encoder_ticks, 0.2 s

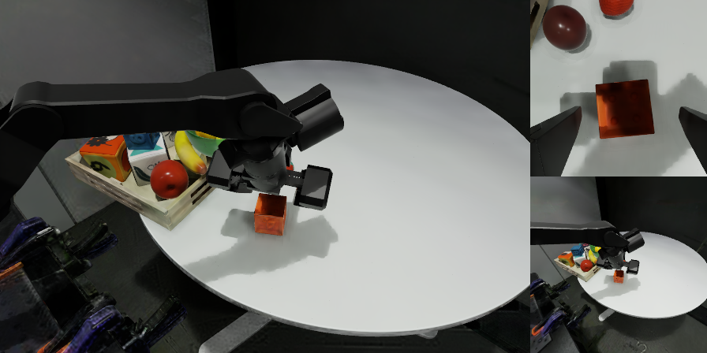R joints -24 135 124 -63 -21 -47, 501 -154 92, 39 23 -89, 45 -89 -3, 75. Camera 205 -414 487, 54 51 -67, 68 -74 -1
1776,3580,3458,1330,1806,1511,75

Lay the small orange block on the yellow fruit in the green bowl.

1777,3579,3458,1331,1808,1511,76
